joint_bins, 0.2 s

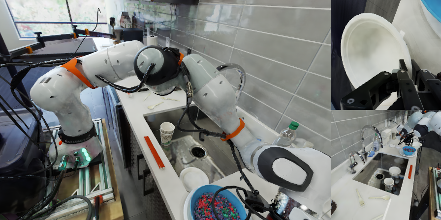R joints -19 68 -43 -69 -1 112 19, 368 -607 227, -62 -30 -73, 65 33 -69, 12. Camera 105 -601 774, 35 76 -55, 92 -39 5

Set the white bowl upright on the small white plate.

131 123 127 129 127 122 127 35
